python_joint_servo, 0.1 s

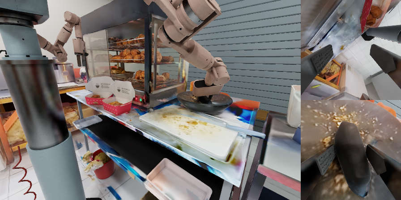R joints -42 65 71 -17 83 42 -89, 737 -459 84, 65 29 -70, 55 -82 17, 65. L joints 32 69 -60 -105 -67 139 -18, 360 417 283, -7 -2 -100, -65 -76 5, 82. Camera -74 -723 335, 71 63 -31, 67 -75 0
right.servo_j([-0.736, 1.131, 1.239, -0.302, 1.442, 0.733, -1.546])
right.gripper.move(0.065)
left.servo_j([0.564, 1.198, -1.046, -1.830, -1.175, 2.425, -0.314])
left.gripper.move(0.082)

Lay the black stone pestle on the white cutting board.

right.servo_j([-0.788, 1.033, 1.118, -0.566, 1.392, 0.775, -1.253])
right.gripper.move(0.024)
left.servo_j([0.570, 1.194, -1.048, -1.837, -1.176, 2.425, -0.313])
